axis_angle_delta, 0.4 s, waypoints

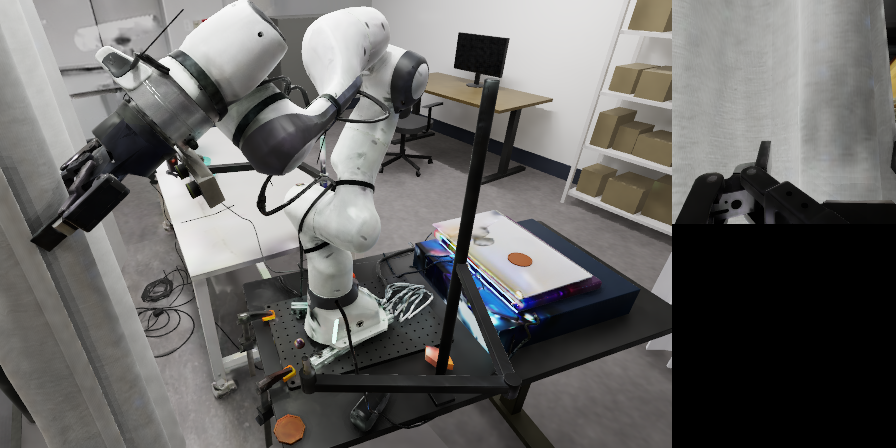R -294 435 602, -17 82 -55, -98 -20 0, 87. Camera -766 255 836, 81 -28 -51, -33 -94 0

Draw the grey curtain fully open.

position: 5.2 0.8 0.5; rotation: 0.51 -0.11 0.85 0.8; gripper: 8.8
